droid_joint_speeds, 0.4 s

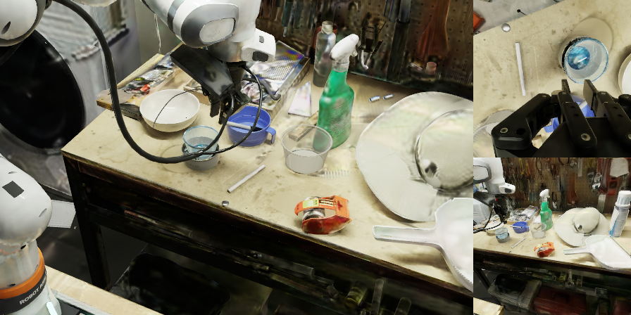R joints -13 -4 -9 -129 10 125 -8, 477 -166 145, 2 16 -99, 36 92 15, 24. Camera -487 -676 939, 69 34 -64, 44 -90 0

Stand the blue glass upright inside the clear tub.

[-0.01, 0.03, -0.05, -0.06, 0.12, 0.03, -0.14, 0.73]
